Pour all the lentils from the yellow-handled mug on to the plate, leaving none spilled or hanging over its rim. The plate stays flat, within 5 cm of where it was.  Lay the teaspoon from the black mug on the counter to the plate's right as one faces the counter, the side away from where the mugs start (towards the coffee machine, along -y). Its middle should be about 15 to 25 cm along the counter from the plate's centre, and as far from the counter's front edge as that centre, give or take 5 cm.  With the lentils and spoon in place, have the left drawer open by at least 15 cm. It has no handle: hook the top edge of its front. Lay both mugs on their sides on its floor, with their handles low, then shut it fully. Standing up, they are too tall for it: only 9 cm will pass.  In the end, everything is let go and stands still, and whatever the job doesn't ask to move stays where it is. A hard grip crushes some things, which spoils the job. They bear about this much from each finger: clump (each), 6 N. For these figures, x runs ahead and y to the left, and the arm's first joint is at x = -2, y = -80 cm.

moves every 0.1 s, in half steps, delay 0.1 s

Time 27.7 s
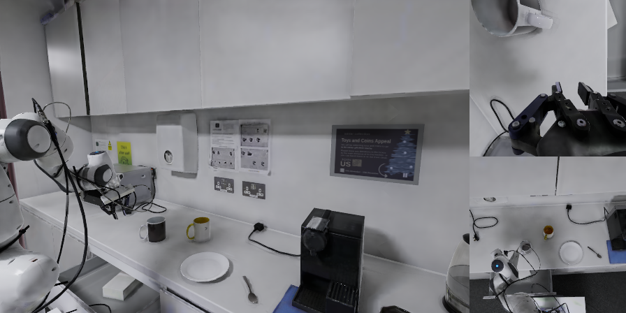C508 R357610525509595530428527436035e348507395

R658478459494508506500
R656486463496506511500
R653490472499506516500
R654494483501506522500
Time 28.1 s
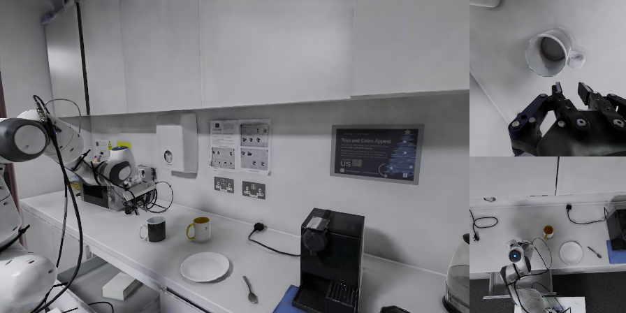C508 R385604522509594532423527442035e351507393

R654500494504506525500
R653512504507506528500
R654522514511506531500
R653532523513504536500
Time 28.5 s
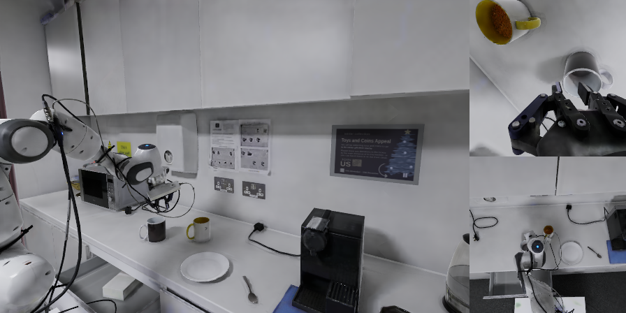C508 R412601520503592539416524451035e357508395

R654536531516504539500
R654540538520502541500
R656542545524502542500
R643542547524502540500
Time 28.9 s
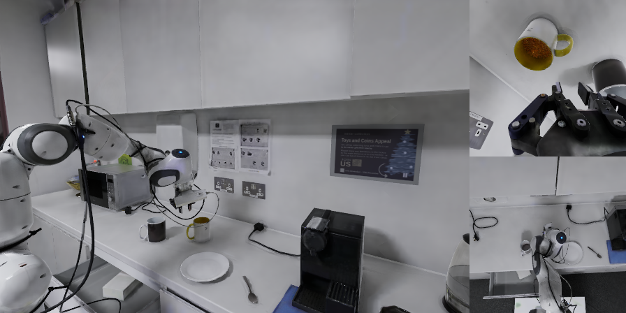C508 R438603521491587549410514459035e367511406

R631540549525500538500
R598534546521498532500
R569528545516494527500
R531520538511492518500
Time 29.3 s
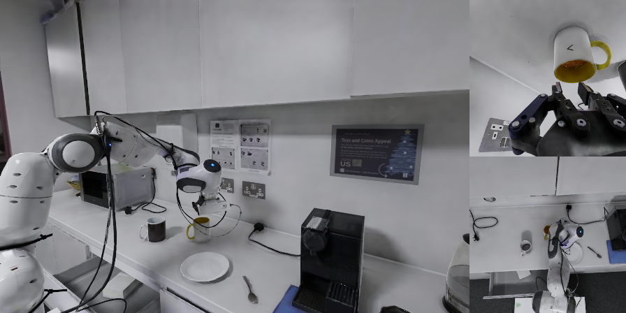C508 R460607523482578560406505466035e380518416

R504514533508490513500
R487508527505490510500
R478506522505490510500
R477508518505490510500
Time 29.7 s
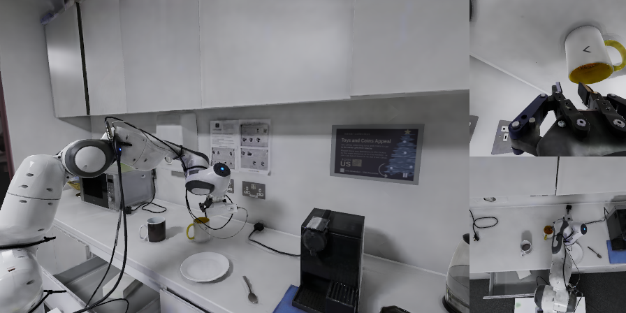C508 R465608525480576561406503466035e385522419

R476510515503492510500
R483512511502492507500
R491510508502496505500
R497506503
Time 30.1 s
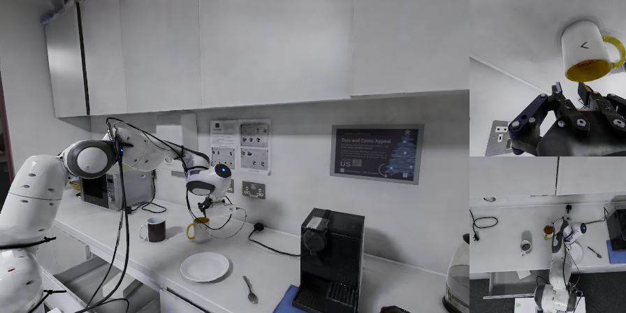C508 R462608527476575561407500463035e386522420

hold
hold
R498496499
R498496499
